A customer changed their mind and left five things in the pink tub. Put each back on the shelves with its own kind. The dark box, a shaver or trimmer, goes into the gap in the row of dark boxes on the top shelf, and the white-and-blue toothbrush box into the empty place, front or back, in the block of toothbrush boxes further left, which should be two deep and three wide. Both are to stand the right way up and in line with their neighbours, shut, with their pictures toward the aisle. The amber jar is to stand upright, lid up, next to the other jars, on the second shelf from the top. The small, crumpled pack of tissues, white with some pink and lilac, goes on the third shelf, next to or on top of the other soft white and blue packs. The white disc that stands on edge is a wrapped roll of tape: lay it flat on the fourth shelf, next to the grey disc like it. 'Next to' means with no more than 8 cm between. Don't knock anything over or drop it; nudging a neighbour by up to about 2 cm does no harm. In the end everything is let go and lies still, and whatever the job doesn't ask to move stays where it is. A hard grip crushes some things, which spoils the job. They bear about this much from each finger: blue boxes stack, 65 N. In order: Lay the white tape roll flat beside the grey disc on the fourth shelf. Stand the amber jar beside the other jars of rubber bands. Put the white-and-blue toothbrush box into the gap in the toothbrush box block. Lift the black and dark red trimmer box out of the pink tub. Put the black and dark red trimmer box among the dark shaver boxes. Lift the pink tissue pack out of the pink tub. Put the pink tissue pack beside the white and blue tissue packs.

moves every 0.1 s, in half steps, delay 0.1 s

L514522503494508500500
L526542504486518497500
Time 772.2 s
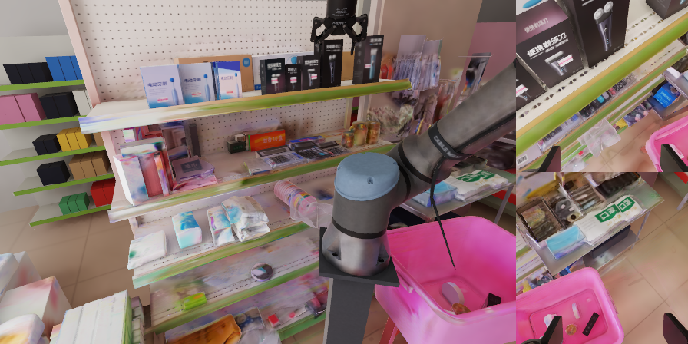C525 R734511421512589545597498477088 L559507462510588547597502476087

L550580506476534496500
L570612508466546495500
L592648508458562495500
L610674507450574494500
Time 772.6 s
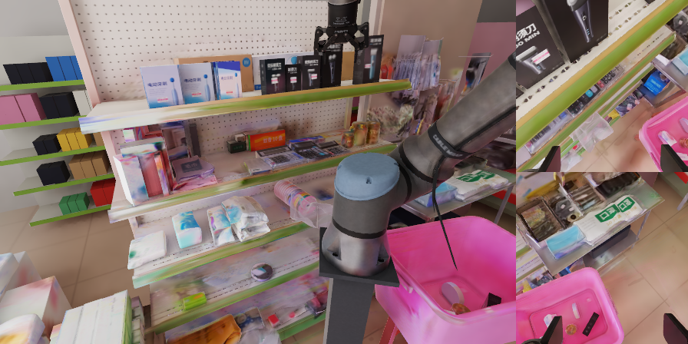C525 R734511421512589545597498477088 L564515463516591538594498465087

L622692502450582496468
L631700499450588498468
L635704493452590498468
L637706489456590500490
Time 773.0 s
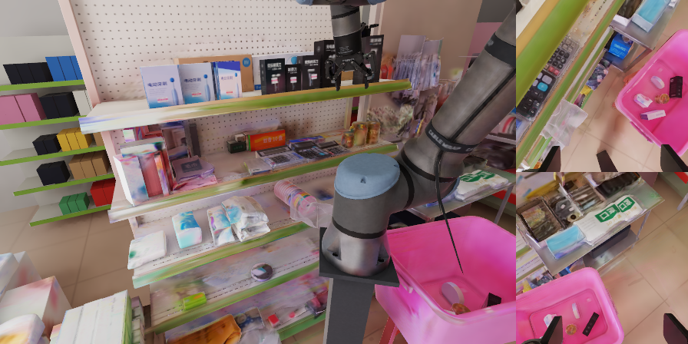C525 R734511421512589545597498477088 L578536464526596512578487438080

L638706485462590501482
L638708481466590501500
L638708479472590502500
L638706477474590502500
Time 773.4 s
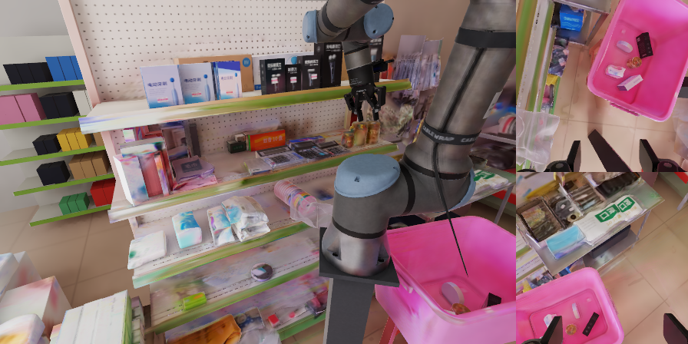C525 R734511421512589545597498477088 L597564463524596483546473415056

L638706475480588500500
L639706473484586501500
L637706473488584501500
L637706473492584499500
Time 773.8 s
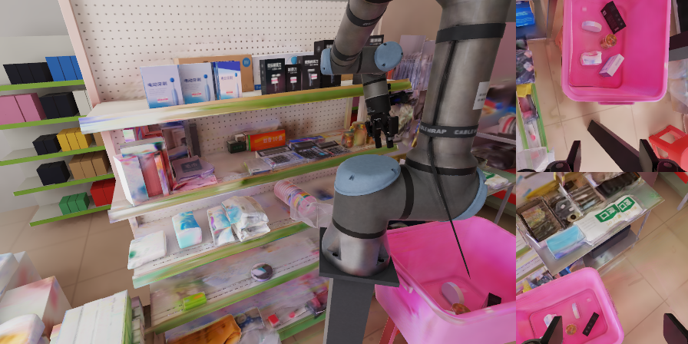C525 R734511421512589545597498477088 L613588460515593468514466407055

L637706473496582500500
L637706473498582498500
L637706473502580498500
L635706471504580496500
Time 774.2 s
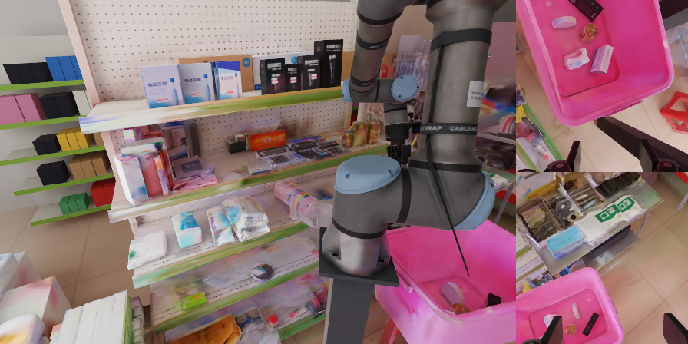C525 R734511421512589545597498477088 L629613457503593463482464409055

L635706471506578495500
L635706471508578495500
L635706471513576493500
L635708471515576493500
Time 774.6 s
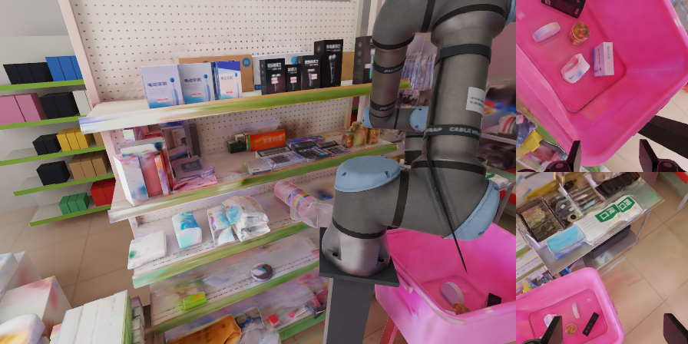C525 R734511421512589545597498477088 L643634454494594466456467417055

L635708469519576492500
L635708469521576492500
L635706467523574492500
L635706465527574490500
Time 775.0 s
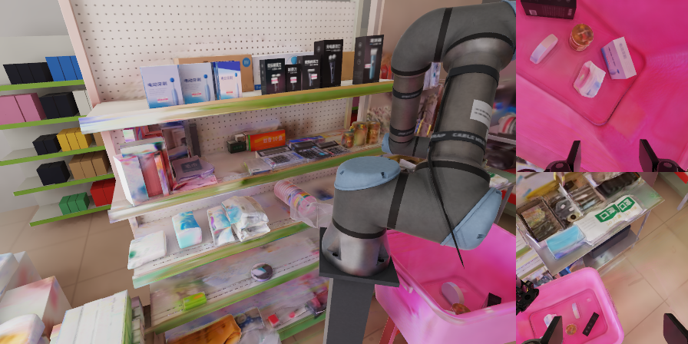C525 R734511421512589545597498477088 L662662450487596477428475435055

L635706463529574488500
L635706463533574489500
L632698461535570487500
L628692460535568485500
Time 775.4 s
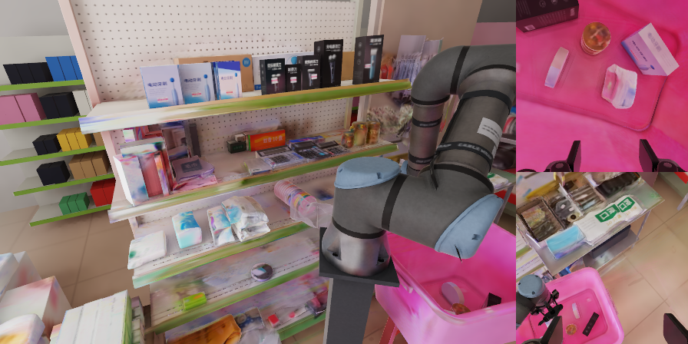C525 R734511421512589545597498477088 L676683447487599491412484455055

L614670461533560487500
L601650464531554487500
L583622469529544488500
L570602474525536488500
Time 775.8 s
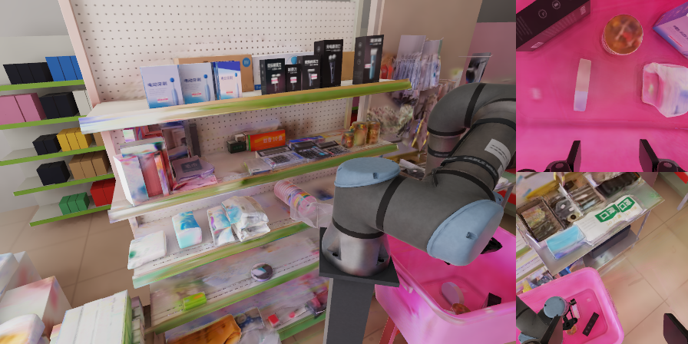C525 R734511421512589545597498477088 L690704442492599507403494477055

L548570482519524492500
L531544489510516495500
L517526493506508497500
L508512497
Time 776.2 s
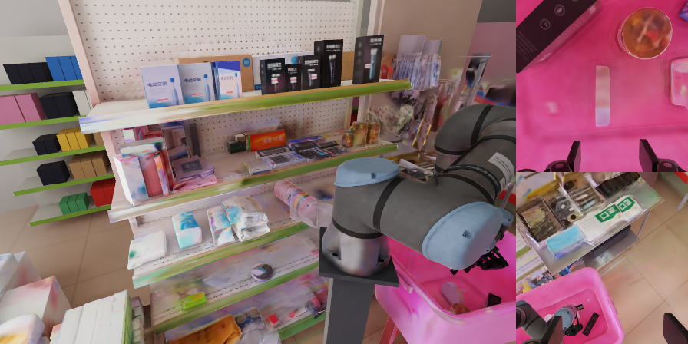C525 R734511421512589545597498477088 L696714440497599516401499489055

L504506498
L502504500
hold
hold
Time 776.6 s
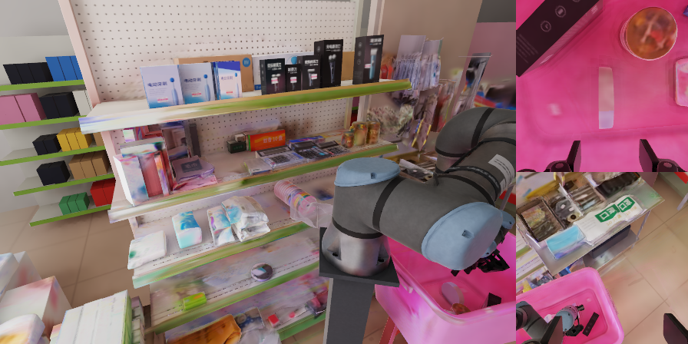C525 R734511421512589545597498477088 L697715439498598517401500490055

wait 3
L500524500
L502548500
L502576504
L501598508
L501600512
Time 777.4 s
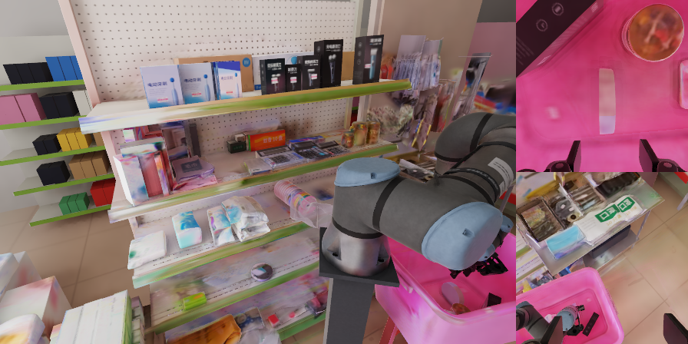C525 R734511421512589545597498477088 L697720440498598517401500490055

L499598514
L499582512
L497568510
L497546508
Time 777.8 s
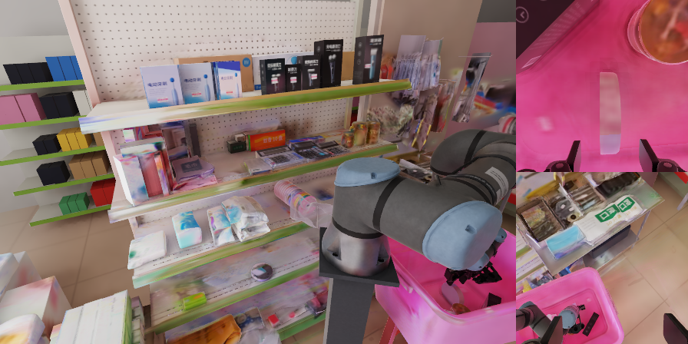C525 R734511421512589545597498477088 L697733441498598518401500490055

L498528504
L498516502500500500460
L498508502500502500460
L500504500500500500460
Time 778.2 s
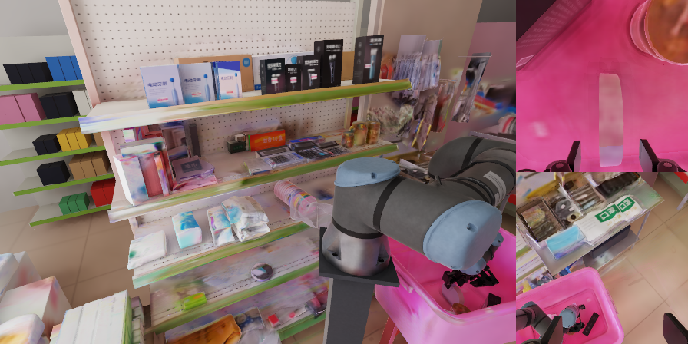C525 R734511421512589545597498477088 L697736442498598518401500490055

L500502502
L500502500500500500460
L500500500500500500474
L500500500500500500479
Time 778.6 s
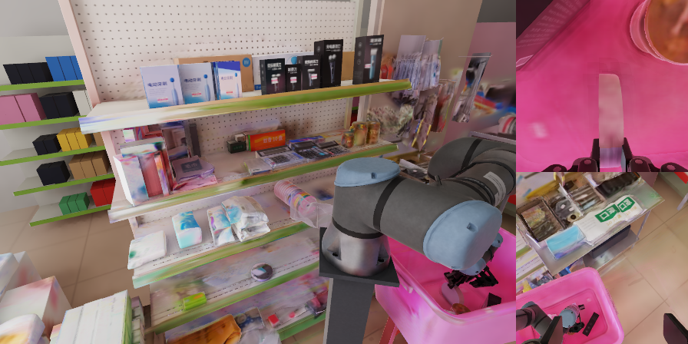C525 R734511421512589545597498477088 L697736442498598518400500490021

L500500500500500500479
R496524504492500501500 L500480500500500500479
R491548507482500503500 L500460500
R481590512467502505500 L500426500
R475626516455502508500 L502392502
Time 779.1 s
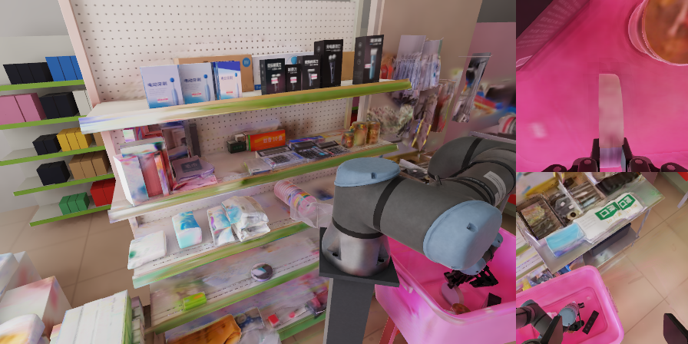C525 R734513421511590542597498478088 L697735442498598517400500490021

R466664517441504509500 L502364502
R458692519433504511500 L500346502
R455712516427506512500 L484344499486492497490
R451724512425508512500 L466350497474486494490
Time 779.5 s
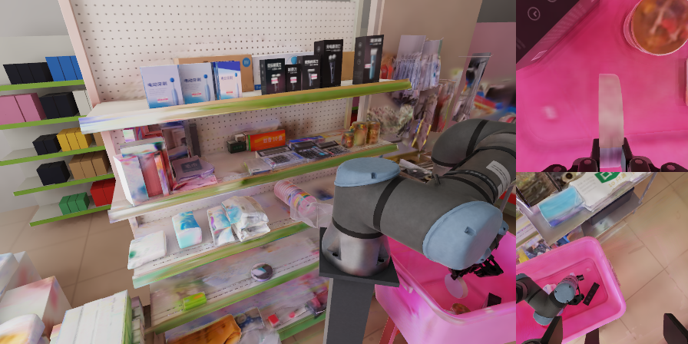C525 R730531423508597522597497477088 L697721442498598517400500490021

R449730508425510512500 L422354492447466486490
R448734504427510510500 L385356484425448480490
R446734500429510508500 L351356476408430474490
R446734496431512508500 L330352468398416472490
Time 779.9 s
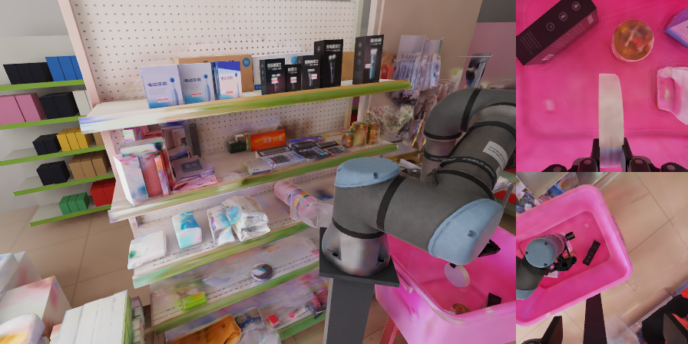C525 R724558425504599491597494475087 L689704441502600499402502478021

R444734493437512507500 L319350461396404471490
R445734489441514507500 L315348459396396473490
R445734487445514506500 L311350460399392478490
R445734485449514506500 L310352462403388480490
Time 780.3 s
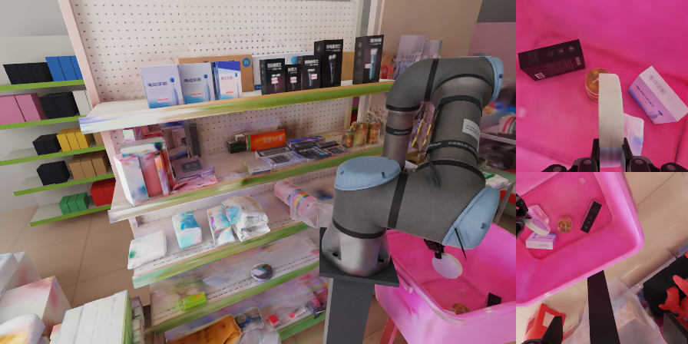C525 R718586425500593464596490472087 L667687437520590461417495444021

R445734483453514504500 L306358466409386484490
R445734481457514505500 L302364470413386489490
R446734479463514505500 L298374473420390493490
R446732479470514504500 L291384475424392498490
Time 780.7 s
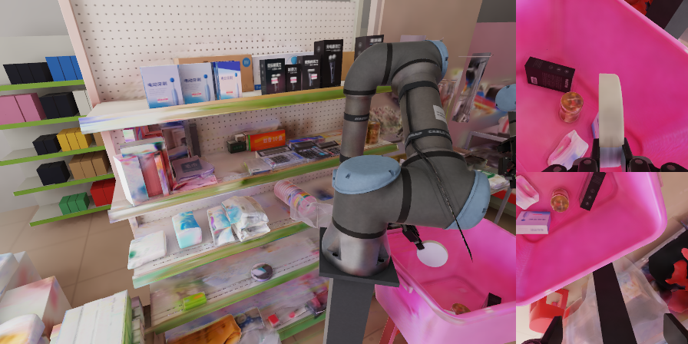C525 R711614423495584447594486469087 L643671434548569446449472419021

R446732477474514504500 L290400473432400500490
R446732477478514504500 L288412470436406501490
R446734477482514505500 L288432468444414501490
R446734475485512507500 L288446466450422502490
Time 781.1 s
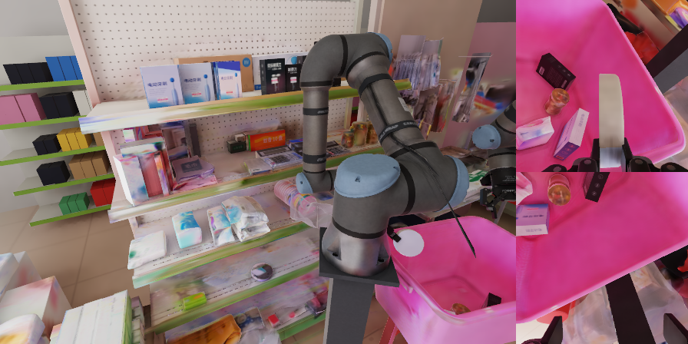C525 R705642421490577437592484465087 L617659431570554453486447417021

R446734475489512507500 L284466468458428503490
R446734475493512507500 L282484470461432505490
R446734475497510510500 L277504474468434503490
R446736475501508510500 L273522475470434504490
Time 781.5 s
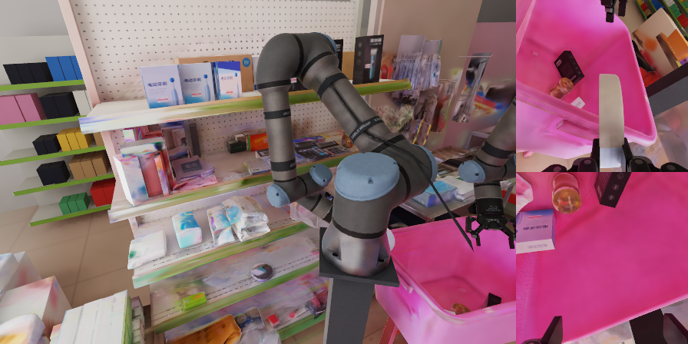C525 R698673418484574434591485461087 L587654428583548470514431429021

R448728476507506513500 L273542475474434502490
R450722476509504515500 L273558477474432500490
R454698478511502515500 L275578481476428498490
R459676481513500515500 L279592484478424494490
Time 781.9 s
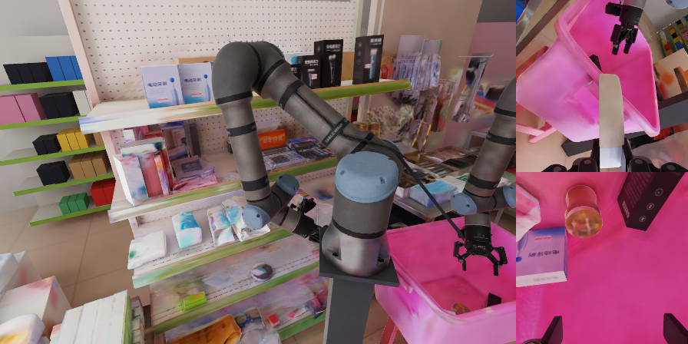C525 R692697416479574436590490459087 L563659426588546486531424442021

R465646485513498513500 L284608490479418490490
R471622488511498513500 L288620495481414486490
R481584492509498509500 L293630499481408482490
R486554495505498506500 L297638503484404479490
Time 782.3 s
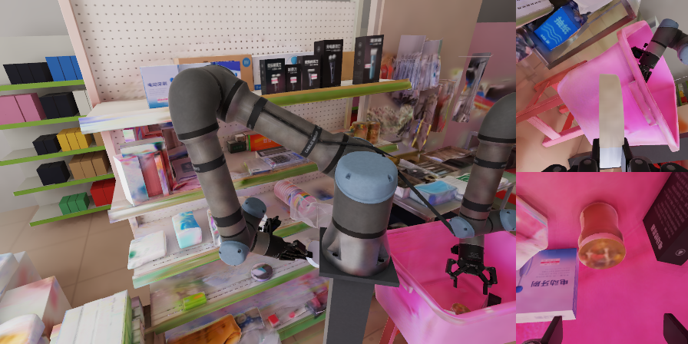C525 R688716414475576440591497459087 L537671426589543512544419462021

R492528497 L301644506486402475490
R496514498 L305648508486400473490
R498506498 L305650508489400469490
R498504498 L307652508491398465490
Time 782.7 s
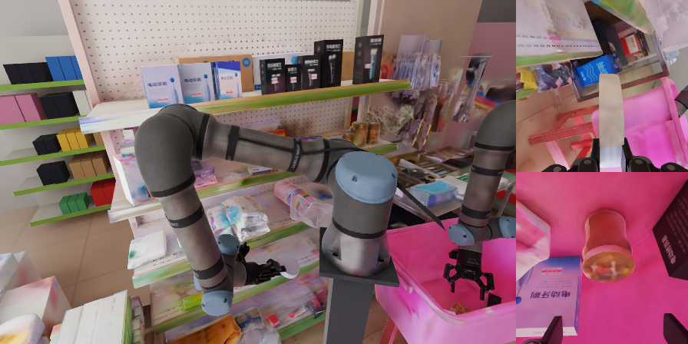C525 R687721414474577441591500459087 L510690427580536548546412489021

L307654504493396461490
L307654502495394457490
L313648499500396456490
L320642495504398456490
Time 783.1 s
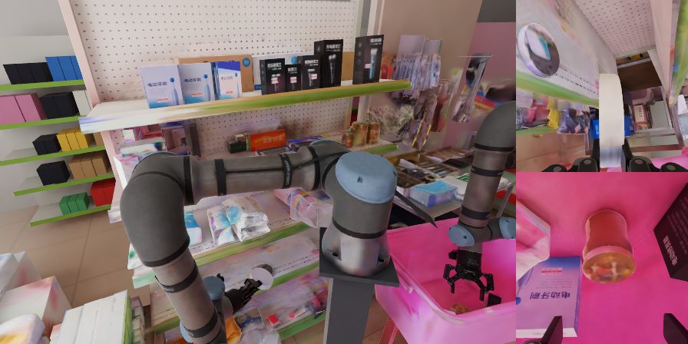C525 R687721414474577441591500459087 L490707428561528575534406507021

L342624491505410460490
L362608489507420464490
L389586489508434471490
L411570489508446475490
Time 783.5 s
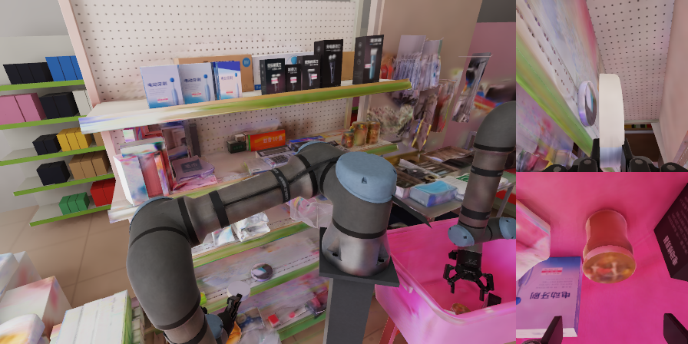C525 R687721414474577441591500459087 L470722427531519593514402515021

L439548491505462482490
L462530495505476488490
L480516496502488494490
L490506499502494496490
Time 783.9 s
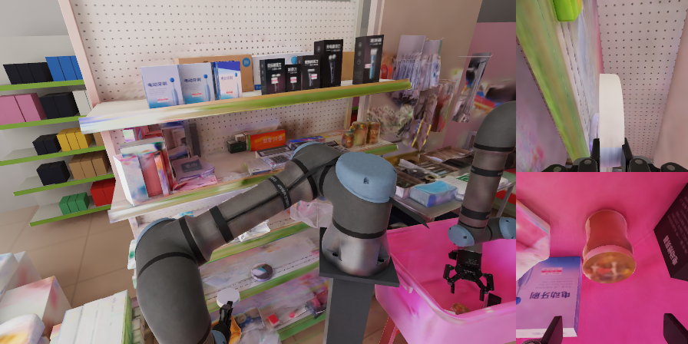C525 R687721414474577441591500459087 L461729426515514598503401514021

L496502500
hold
hold
hold
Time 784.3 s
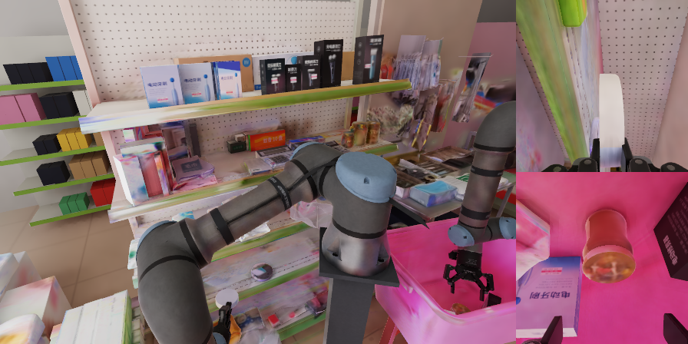C525 R687721414474577441591500459087 L461730426514513598502401513021

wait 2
L501510518
L501520536
L505522563
L507520581
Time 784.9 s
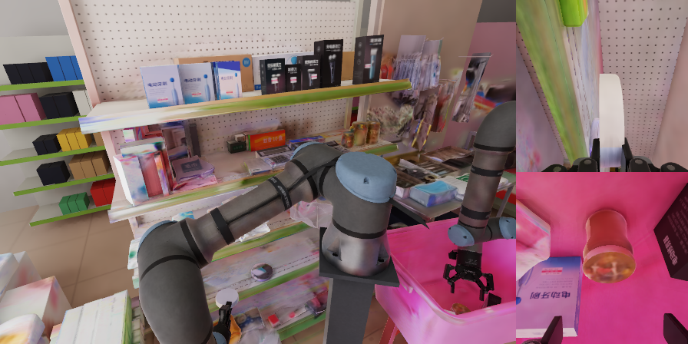C525 R687721414474577441591500459087 L461730428514513598501401513021

L511518589
L512514593
L510522575
L508530555
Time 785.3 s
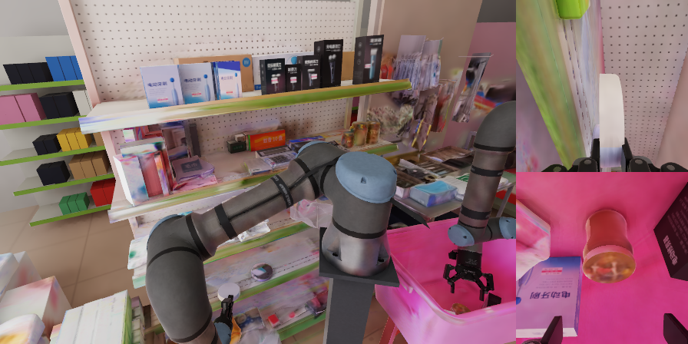C525 R687721414474577441591500459087 L462733438514513598501401513021

L505532535
L502534520
L501524510
L502516506
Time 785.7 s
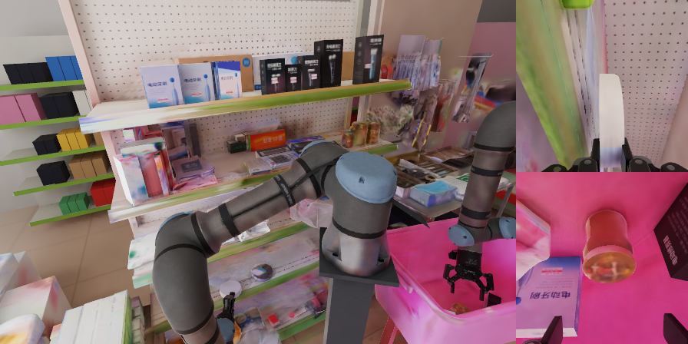C525 R687721414474577441591500459087 L462737443514513598501401513021

L502512502498500502514
L502510502498500502514
L500508500498500502514
L500506500500500500514
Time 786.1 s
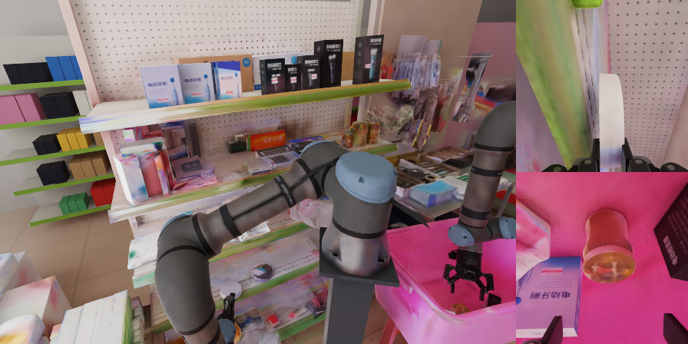C525 R687721414474577441591500459087 L462738443513514598502401514025

L499506490500500500510
L498508478
L497506466
L496506455
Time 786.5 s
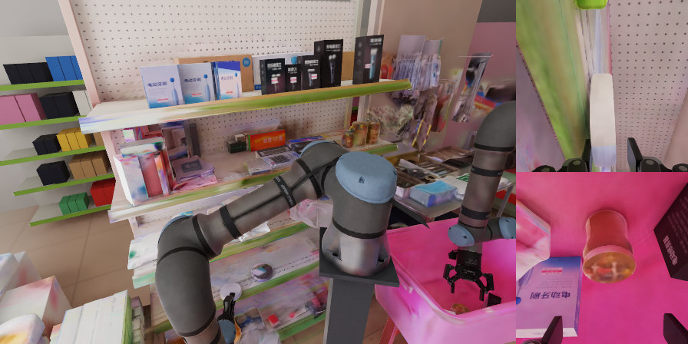C525 R687721414474577441591500459087 L462739442513514598501401514035

L493502459494500502500
L491500465490500501500
L490498477484500503500
L485496485480502504500
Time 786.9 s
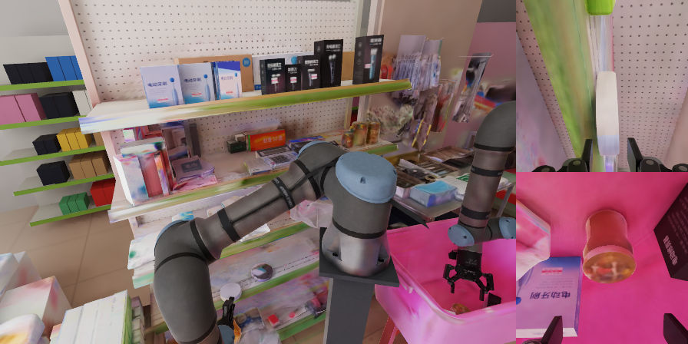C525 R687721414474577441591500459087 L462739438513515598502401515035

L485494493478502504500
L484494497476502504500
L484494499474500504500
L484494499472500504500
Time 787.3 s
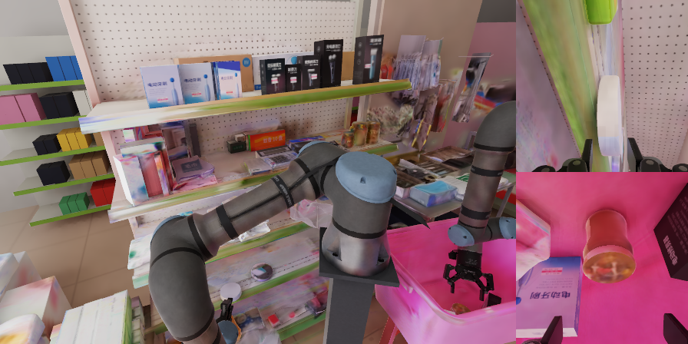C525 R687721414474577441591500459087 L460739436514524596503403524035

L484492499471500506500
L482492499469500506500
L482492499471500506465
L482492499471500506465
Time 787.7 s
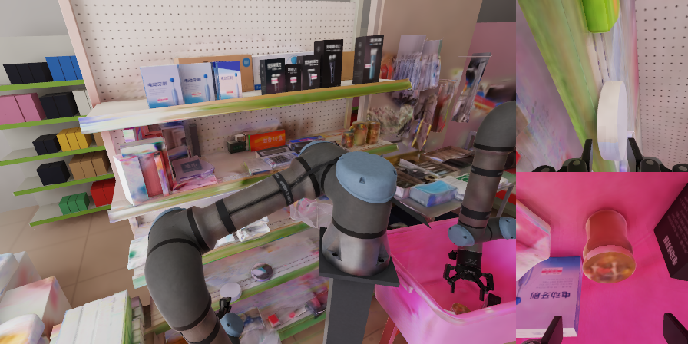C525 R687721414474577441591500459087 L458738436513535593504407535035

L486494499480500504465
L490494499486500503490
L495498512492500501479
L500498526496500502495
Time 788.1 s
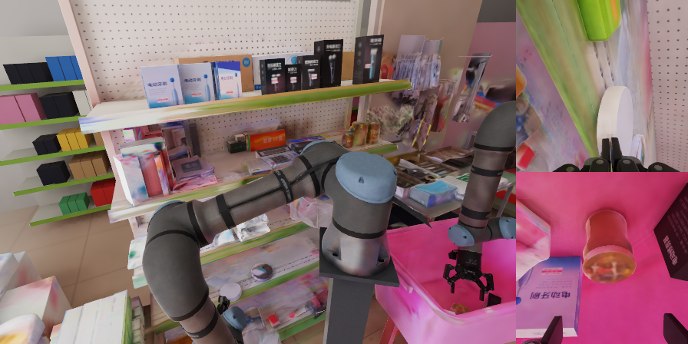C525 R687721414474577441591500459087 L457738436512544589506410544003

L503500540
L506502551
L509504559
L509504563
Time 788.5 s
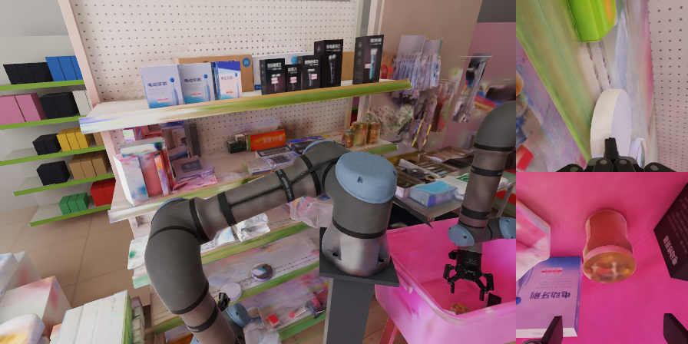C525 R687721414474577441591500459087 L457738440512545588506411545000

L509504563
L509504563
L507502557
L508502551
